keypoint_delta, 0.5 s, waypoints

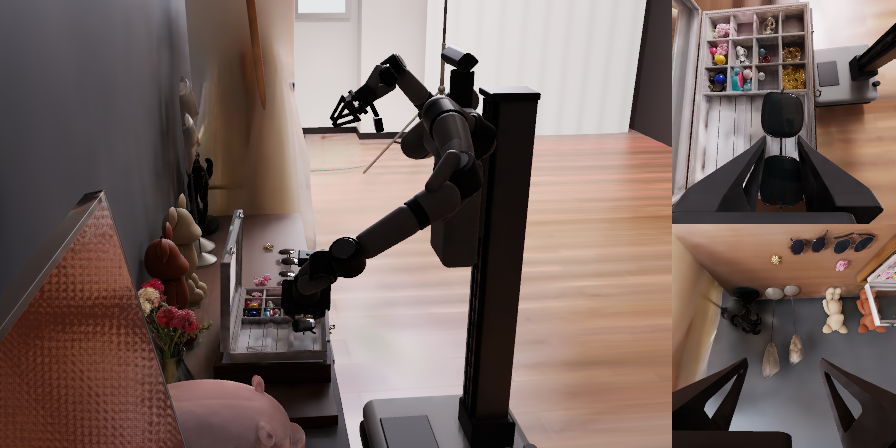R -2 439 2063, -78 62 -8, 8 -2 -100, 89. L -69 731 1422, -8 84 54, 100 7 3, 38. Camera 838, 0 34 94, 100 0 0

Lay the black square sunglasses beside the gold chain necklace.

L481492697490500501499501496
